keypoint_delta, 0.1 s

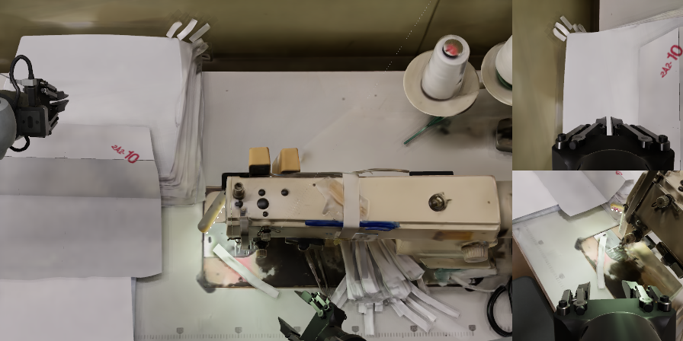R 55 1221 200, -40 76 51, 53 -26 81, 50. L -323 1178 545, 20 82 54, 1 55 -84, 9. Camera 1335, 0 94 33, 100 0 0

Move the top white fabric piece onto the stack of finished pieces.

R500500500497501497502499504 L491507513501515464502518476
